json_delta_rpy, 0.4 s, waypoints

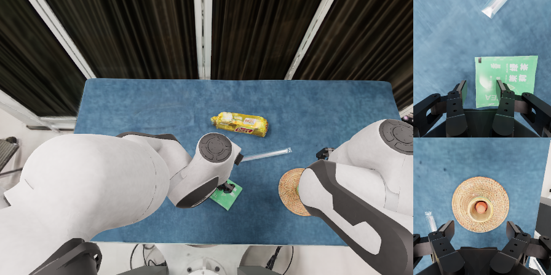R 336 -340 144, 0 0 -100, -100 -1 0, 75. L 361 -49 29, 0 -1 -100, -57 -82 0, 43. Camera 176 -30 851, 38 0 -92, 0 -100 0

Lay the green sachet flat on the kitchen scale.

{"right": {"position": {"x": 0.7, "y": 0.1, "z": -0.2}, "rotation": {"roll": -0.1, "pitch": 0.2, "yaw": 0.4}}, "left": {"position": {"x": 2.4, "y": -1.1, "z": -3.2}, "rotation": {"roll": 0.2, "pitch": -0.2, "yaw": -0.6}}}
